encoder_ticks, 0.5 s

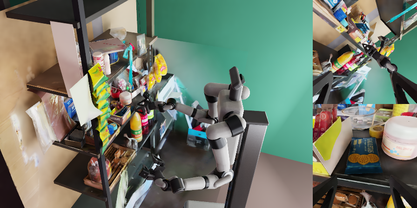R joints 12 19 12 -124 19 34 2, 606 -311 27, 96 -9 -26, -10 -100 0, 71. L joints 21 9 36 -125 39 71 -74, 459 194 36, 53 -83 16, -55 -20 81, 81. Torso joints 707. Base. Camera 287 1333 1197, 9 -82 -56, -99 -11 0
2180,2261,2187,640,2263,2438,2073,71,2286,2147,2455,624,2492,2856,1208,81,707,0,0,2048

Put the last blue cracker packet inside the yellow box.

2124,2216,2176,745,2208,2403,2040,71,2286,2147,2455,624,2492,2856,1208,80,707,0,0,2048
